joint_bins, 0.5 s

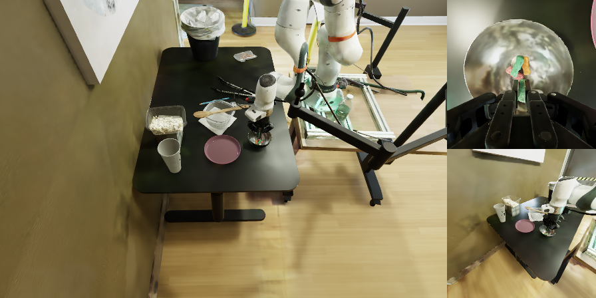R joints 19 22 10 -152 -27 173 -30, 320 232 48, -2 0 -100, 100 -9 -2, 12. Camera 464 1075 1037, 3 -60 -80, -100 -5 0

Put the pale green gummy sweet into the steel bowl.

136 134 120 130 124 131 131 0
